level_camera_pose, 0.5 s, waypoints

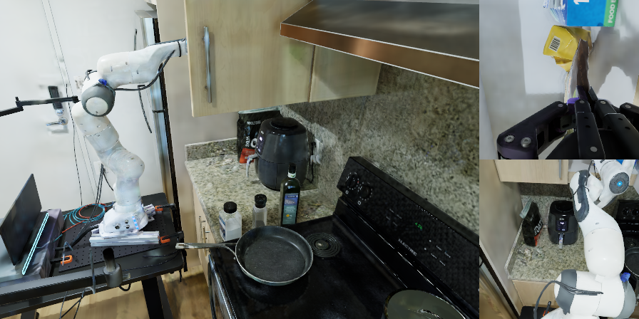R 142 193 1244, 93 12 34, -12 99 -3, 5. Camera 920, 0 47 88, 100 0 0
R536548561593512534488599497005

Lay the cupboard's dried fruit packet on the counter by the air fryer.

R499549549594525525475597498000
